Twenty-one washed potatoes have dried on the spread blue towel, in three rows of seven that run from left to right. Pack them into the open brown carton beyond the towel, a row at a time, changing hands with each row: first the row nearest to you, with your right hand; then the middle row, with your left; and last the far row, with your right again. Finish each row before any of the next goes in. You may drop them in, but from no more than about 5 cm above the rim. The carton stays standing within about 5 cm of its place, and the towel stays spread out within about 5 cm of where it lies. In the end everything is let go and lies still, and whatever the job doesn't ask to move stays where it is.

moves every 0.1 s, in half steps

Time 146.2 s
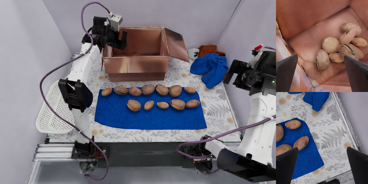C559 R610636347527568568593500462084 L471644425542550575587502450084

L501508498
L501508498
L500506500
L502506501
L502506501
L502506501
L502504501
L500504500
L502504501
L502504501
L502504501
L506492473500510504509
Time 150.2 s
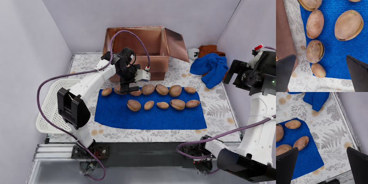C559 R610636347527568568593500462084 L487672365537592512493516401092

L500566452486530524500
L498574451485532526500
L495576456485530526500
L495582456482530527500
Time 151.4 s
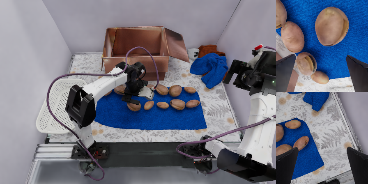C559 R610636347527568568593500462084 L489687356520598498463506407092

L491546472487514515500
L491540476488510514500
L490536478489508512500
L489532480489506512500
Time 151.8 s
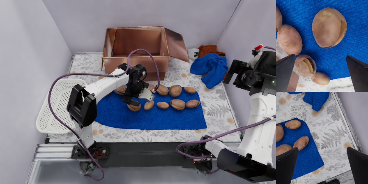C559 R610636347527568568593500462084 L489689355517598497460504409092

L489530480488504509500
L490528481488504509500
L491528479488504509500
L490526481489504507500
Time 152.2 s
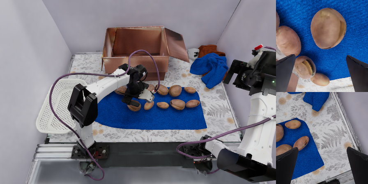C559 R610636347527568568593500462084 L489691354515599495459502409092

L493518484493502505500
L494504490
L499498495
L499496497
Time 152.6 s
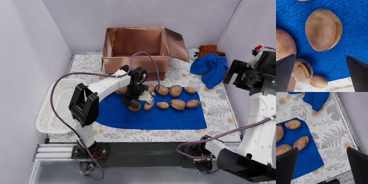C559 R610636347527568568593500462084 L488693353513599492458499409092

L501496498
L501496498
hold
L503496499
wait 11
L506520494
L512542486
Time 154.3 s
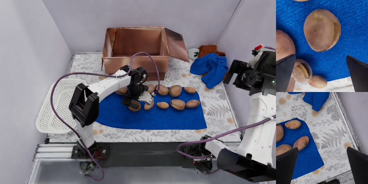C559 R610636347527568568593500462084 L488694352512599491457497410092

L512560486
L515566497
L517560510505498496500
L517558514505498496500
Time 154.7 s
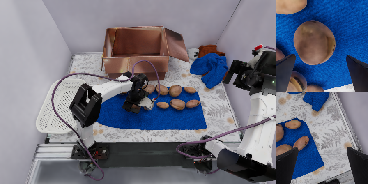C559 R610636347527568568593500462084 L488702349512599490457497410092

L515554513
L510556510
L508546507
L506534506
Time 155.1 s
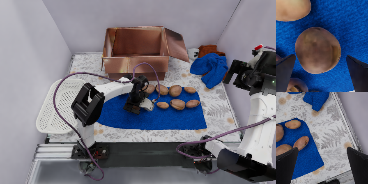C559 R610636347527568568593500462084 L489706350513599492457498410092

L504526505
L502524504
L500520500499498502460
L500514500499498502460
